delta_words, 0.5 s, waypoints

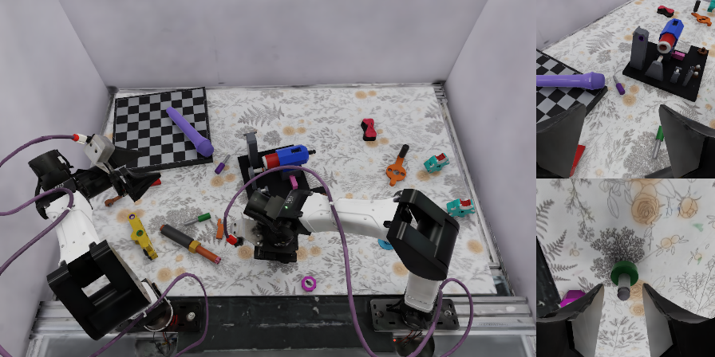R 19 912 328, -25 97 -2, 0 3 100, 39. L -300 726 479, 75 9 66, 66 -2 -75, 78. Camera 963, -2 86 51, 100 2 0

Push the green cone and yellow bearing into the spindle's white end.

R left 2 away 1 tipaway 1 close 1
